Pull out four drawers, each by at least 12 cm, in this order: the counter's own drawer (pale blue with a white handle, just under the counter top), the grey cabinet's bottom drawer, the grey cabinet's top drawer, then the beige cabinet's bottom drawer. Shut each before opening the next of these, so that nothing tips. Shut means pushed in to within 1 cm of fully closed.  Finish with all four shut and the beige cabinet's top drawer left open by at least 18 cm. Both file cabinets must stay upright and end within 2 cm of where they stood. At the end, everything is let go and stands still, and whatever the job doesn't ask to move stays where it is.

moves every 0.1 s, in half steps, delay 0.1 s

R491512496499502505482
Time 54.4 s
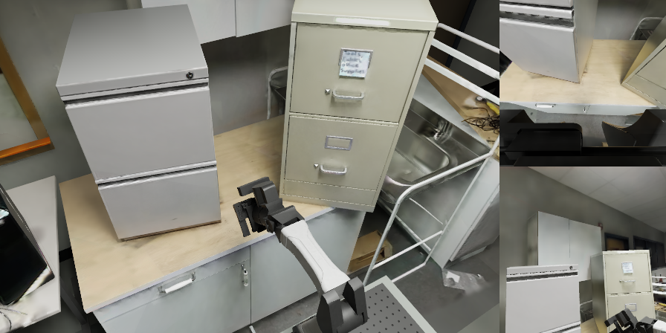C544 R500734428465565568589500546075

R482524492497506511482
R465548488493512520493
R453570479488516528509
R463556484490514522500
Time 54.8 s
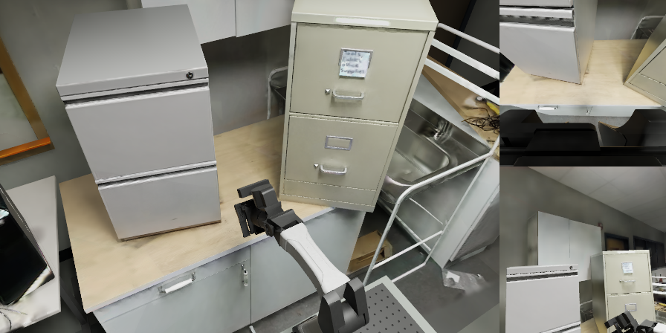C544 R497737427463563568590505544057

R461554488491518528500
R454548492494522534500
R452552489493520532500
R448560486491522533500
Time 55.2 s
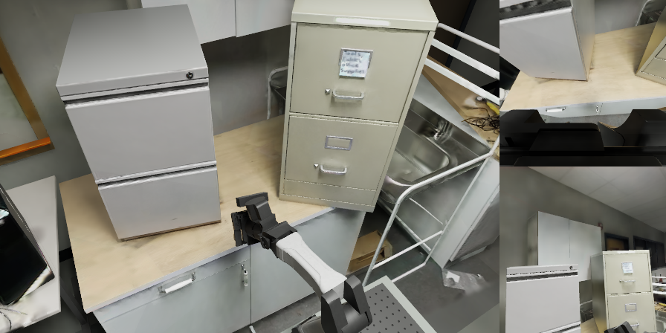C544 R489748423459562567591520537056

R448560491492524537500
R452556493492524535500
R451560491491524536500
R445560493492526537500
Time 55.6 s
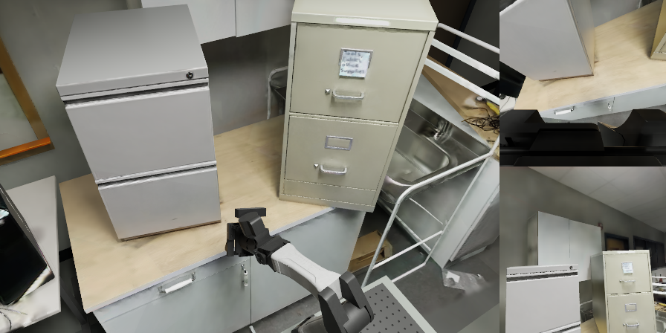C544 R483755421456559568590533529056

R448560493492522535500
R450568490490524534500
R449566492491526536500
R453556495492524535500
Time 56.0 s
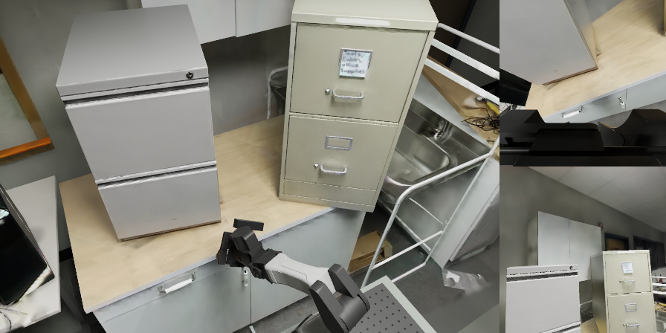C544 R476765418454555569586547519056

R452560493492524537500
R450558494493526539500
R452552493493524536500
R453554490492524537500
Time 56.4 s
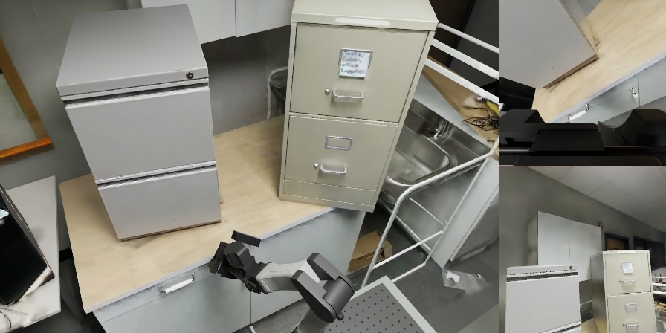C544 R467777415452552571579561508056

R452552493494526541500
R457546493494524538500
R456552491493524539500
R454546492493526543500
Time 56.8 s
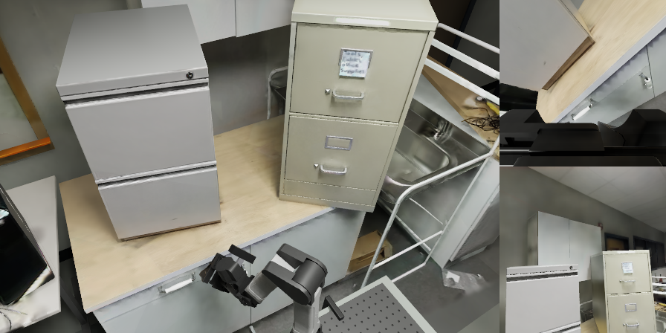C544 R460787413452549573570572498056

R457540493494526541500
R457542490494526541500
R450538494496526544500
R452532498496524541500
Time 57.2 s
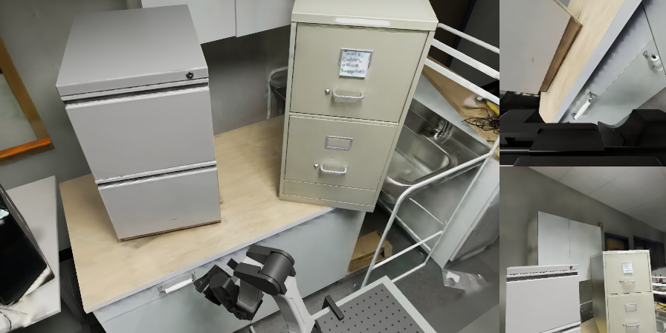C544 R454797410452545575559580489056

R452536498495526542500
R451536496494526545500
R456536496494524541500
R459544501492524537500
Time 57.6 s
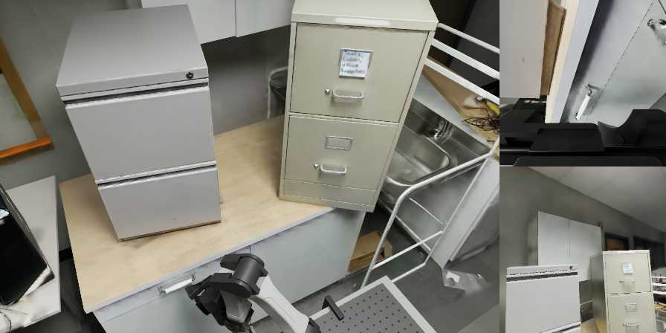C544 R445805409452539579543588482056

R458546511492524537500
R461542516491522533500
R466538529492516523500
R472530544494512513500
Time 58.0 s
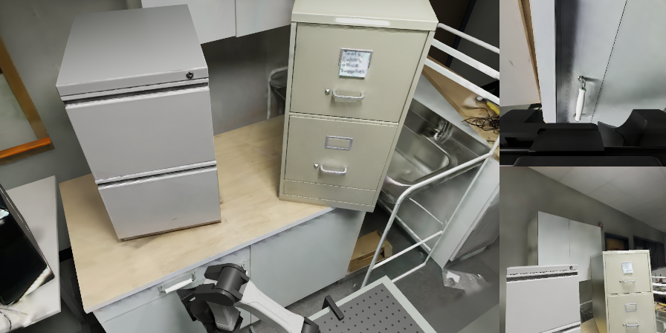C544 R436813410453533582524594476056

R476524551495510507500
R488530551495506499500
R501544537492502491500
R504554523490500487500
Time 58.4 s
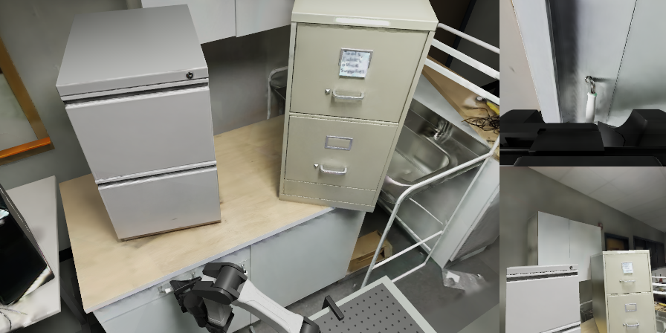C544 R430809419454527584514596477056

R506556510492498486500
R506554506492498486500
R509550499492498486500
R512548497492498486500
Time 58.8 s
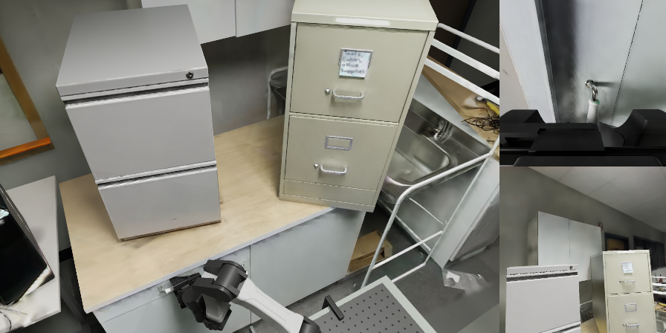C544 R428811422454528584514596476056

R514546496492498486460
R514546496492498486460
R516544495493500488460
R515530498496500493479
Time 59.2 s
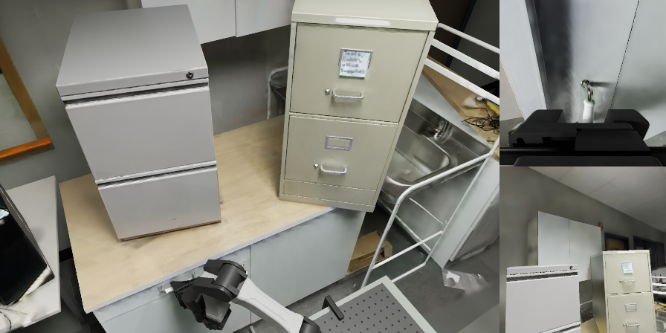C544 R428814422454532583518595473010

R513520502499502494491
R513520502499500494491
R513520502499500494491
R512518500499500494491
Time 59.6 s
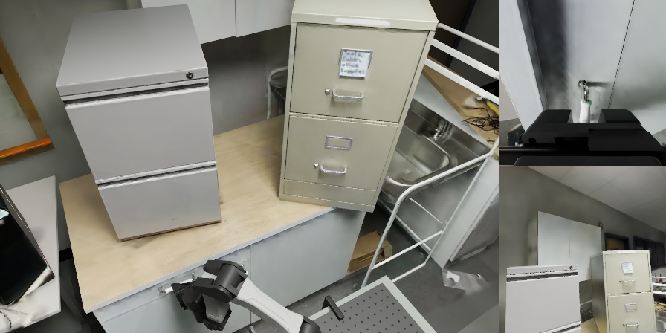C544 R428814422453531583517595474010

R512518500498502492491
R517520493496500489491
R519520482493498488491
R530520460488494486491
R540522437481490483491
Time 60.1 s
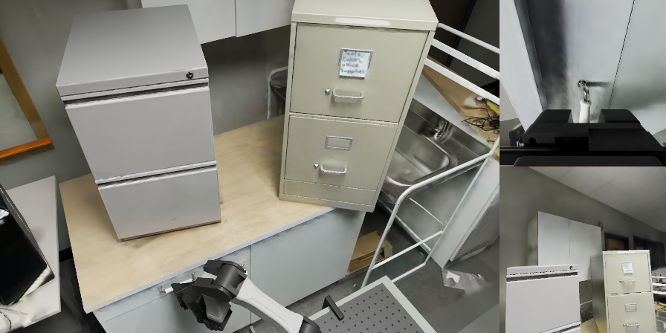C544 R428814421453531582516595473010

R550520415475486480491
R555520408473488477491
R547520422476490479491
R547520422478488478491
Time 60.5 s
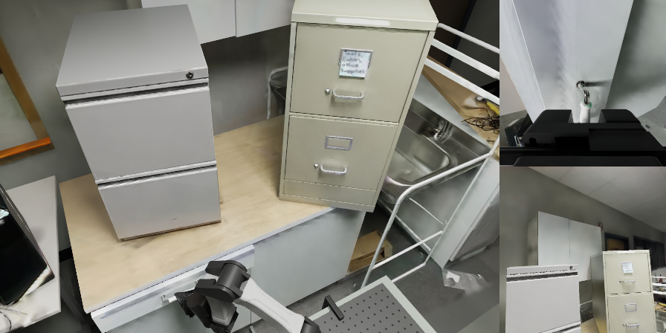C544 R434815410448543574522590463010

R550520418475486477491
R546520425480486477491
R551520424480488477491
R547520429482488478491
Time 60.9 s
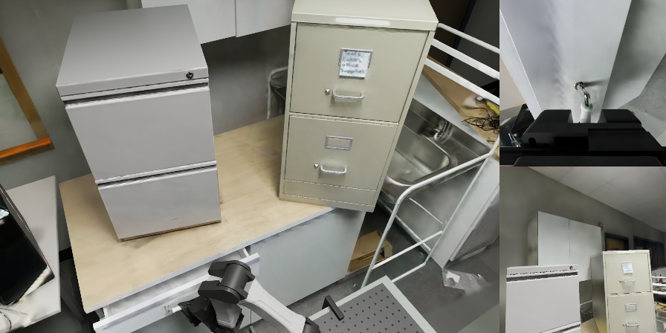C544 R437815402446550567526586456010

R543520431482488478491
R543520438485488479491
R541520444487488478491
R540520449490488478491
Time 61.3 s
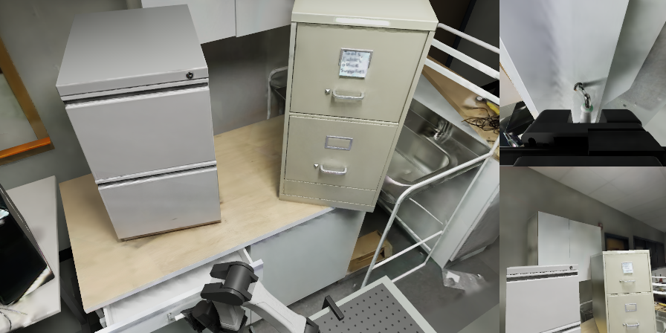C544 R440815395445556561529582451011

R537520453492488479490
R537520456492490479490
R535520457495490480490
R535520457494490478490
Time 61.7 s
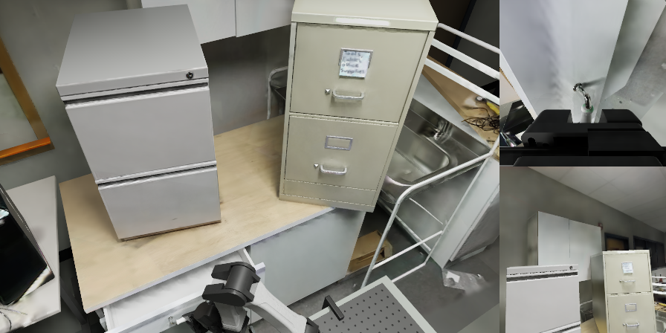C544 R442815392444559558531580448011

R537520456494488478490
R536520458494488478490
R532518463495490480490
R529518467498490480490
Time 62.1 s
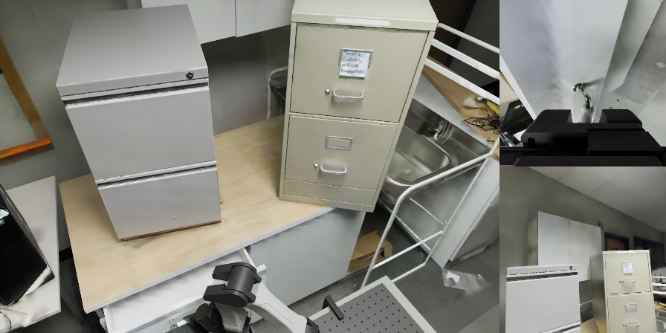C544 R443815390444561556532578447011

R529518470498490480490
R529518470499490482490
R529518470499490482490
R529518470499490482490
R529518470499490482490
R529518470499490482490
R525518479502492483490
R520518491504494484490
R510514513510498485490
R498512533516502488490
R486512556523506491490
R476510581528510493490
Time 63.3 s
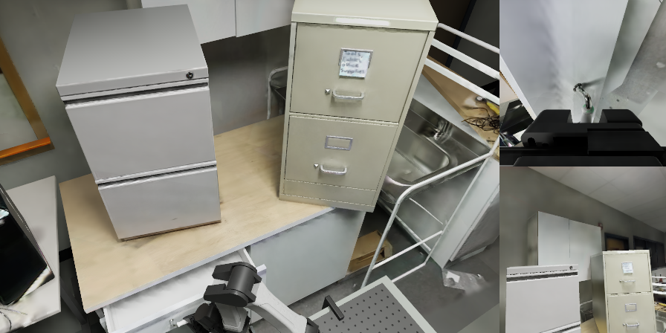C544 R442815391444560557532579448011

R479508575527510491490
R479508572527512491490
R479506572527512494490
R482504564525512495490
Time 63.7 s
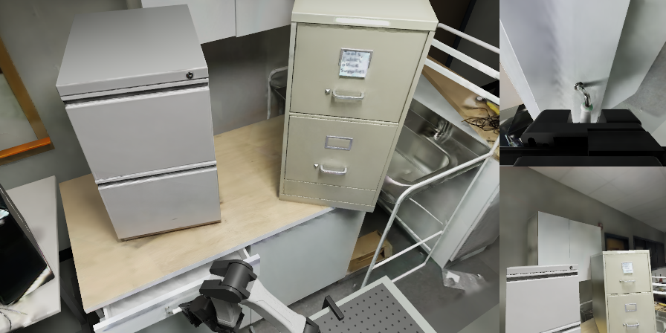C544 R437815403446552567527585455011

R479504572525514495490
R480502569523514496491
R486502556520512495491
R486502552518510494491
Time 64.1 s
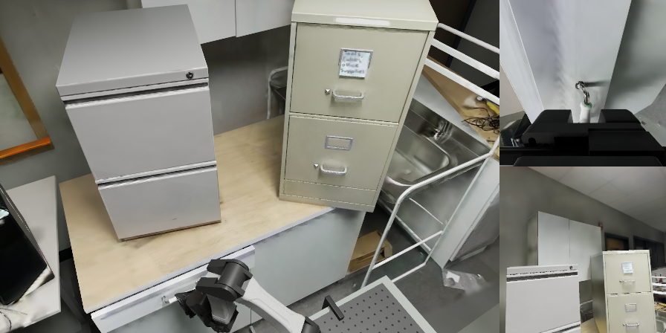C544 R432815413449543575521590463010

R489502545516510495491
R493502536513510495491
R494502534513508495491
R496502530512508493491
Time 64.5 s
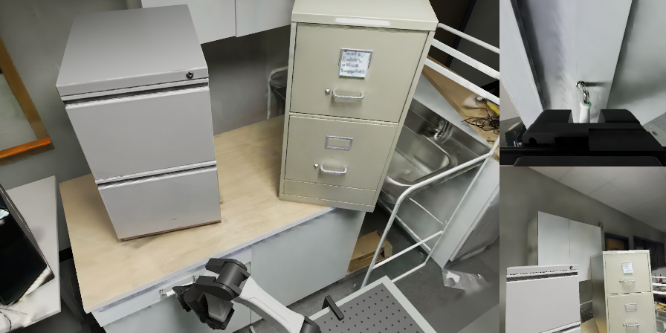C544 R430814419451537579519593468010

R499502526509508492491
R498502524509506492491
R498502524508506493491
R498502524508506493491
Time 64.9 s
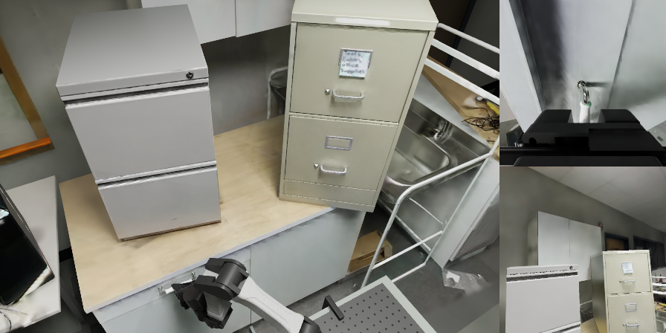C544 R428814421452534580517594470010

R498502524508506493491
R496502530507506492491
R494500534505506493491
R494502534505506493491
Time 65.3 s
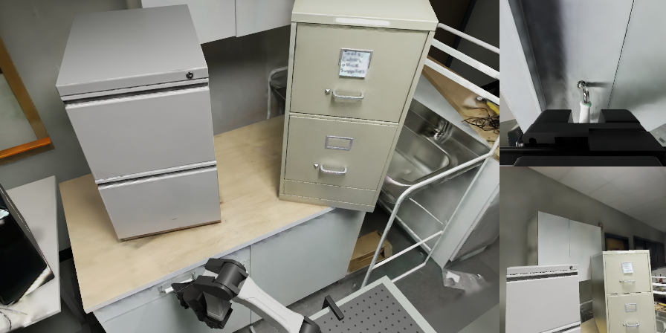C544 R428814422451533581517594471010

R494502534505506493491
R494502534505506493491
R493502532505506493491
R493502532504506491491
R494502534504506491491
R493502532504506491491
R493502532504506491491
R499498522504506491531
R504496511504506491531
R516490491505506493528
R521474460504504502506
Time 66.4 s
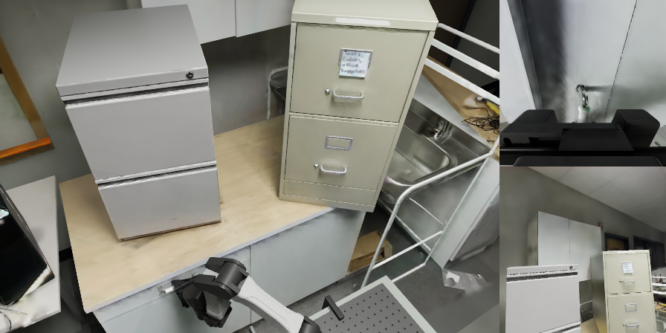C544 R430817423454536582522593472039

R528442440505504509500
R529418423507502512500
R533384433510500513500
R530348460515504521500
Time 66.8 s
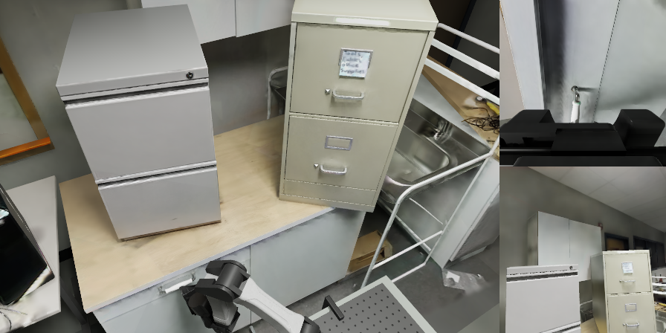C544 R439816415459539582528592471040

R504350491515506530500
R498332513520506535500
R506334515520504530500
R527326519520504526500
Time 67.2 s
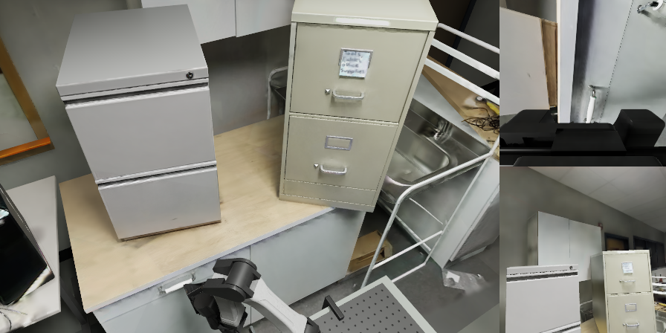C544 R445799412459532585524594476040

R512356516517504525500
R510358517516504523500
R515366517517502518461
R524350525519504517461
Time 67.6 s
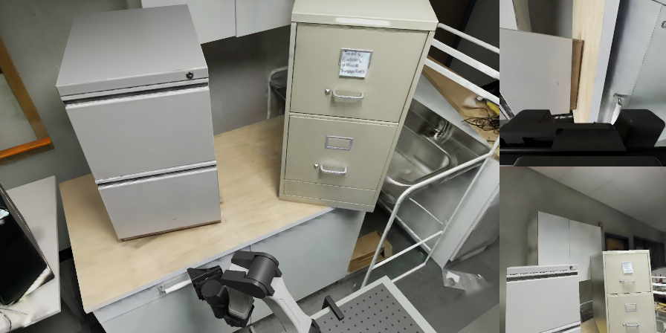C544 R449781416460523589517597482033

R520330539521504520475
R516334539523502519500
R513344539521500516500
R509346539522500515500
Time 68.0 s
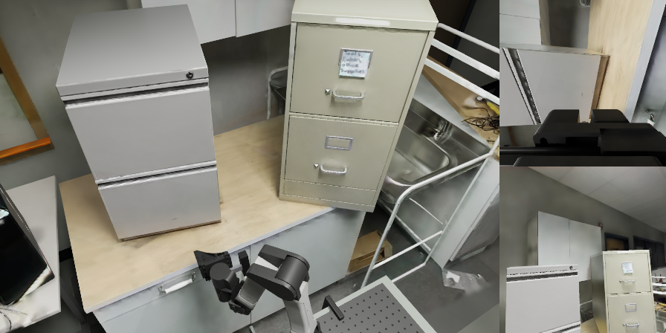C544 R456757425466510593509599493000

R506342538522498515500
R506336538523498516500
R507336540523498516500
R510336541523498516500
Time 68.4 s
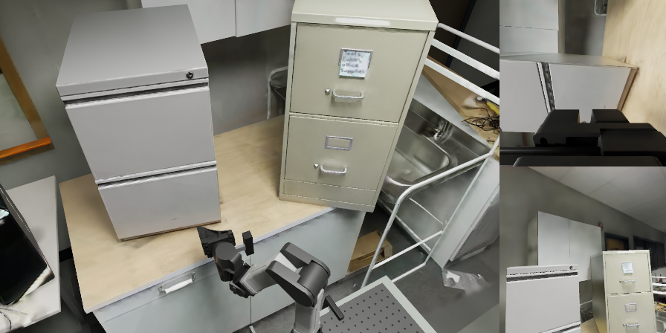C544 R459739434469500595505600502000

R506350554521498516500
R502362568520496514500
R493398560515494510500
R484438544509490508500
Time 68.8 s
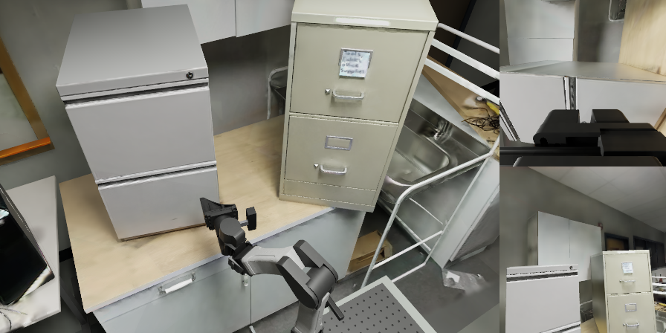C544 R463716449475487596498599513000

R476476526502488503500
R474488515501486502500
R476474507503488505500
R484458505506490510500
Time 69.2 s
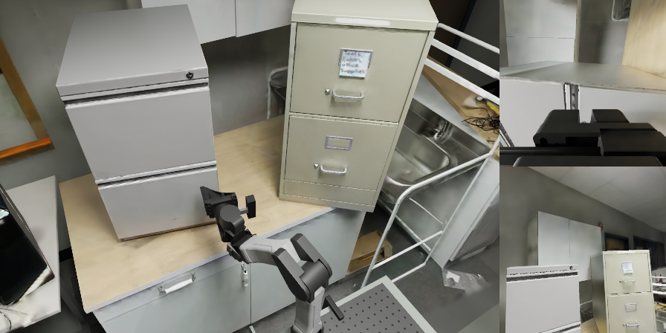C544 R461719456473490596502599511000

R485452502507492512500
R485454502507492512500
R485458502506492510500
R486462504506492510500
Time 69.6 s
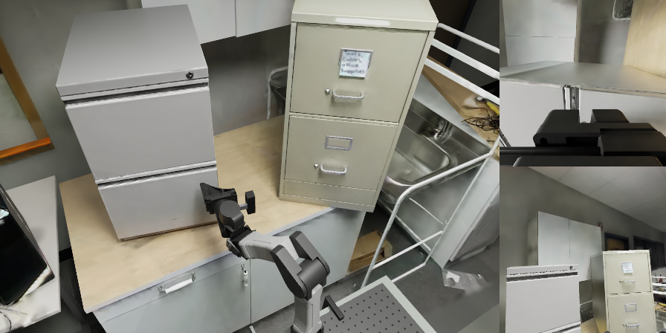C544 R461717458473489596501599512000

R486462499506492510500
R486462492506492510500
R485460486507492512500
R486458485507492512500
